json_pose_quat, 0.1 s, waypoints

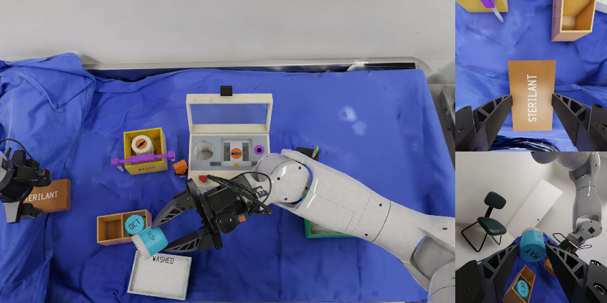R 205 140 199, -45 90 0, 70 35 62, 47. L 305 440 95, 0 0 -100, -99 -14 0, 68. Camera 115 21 825, 37 0 -93, -1 -100 0
{"right": {"position": [0.205, 0.140, 0.199], "rotation": [0.447, -0.155, -0.689, -0.549], "gripper": 0.047}, "left": {"position": [0.305, 0.440, 0.095], "rotation": [0.002, -0.754, 0.657, 0.000], "gripper": 0.068}}

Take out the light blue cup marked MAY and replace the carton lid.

{"right": {"position": [0.226, 0.106, 0.196], "rotation": [0.458, -0.236, -0.638, -0.572], "gripper": 0.003}, "left": {"position": [0.304, 0.440, 0.095], "rotation": [-0.002, -0.753, 0.659, -0.003], "gripper": 0.026}}
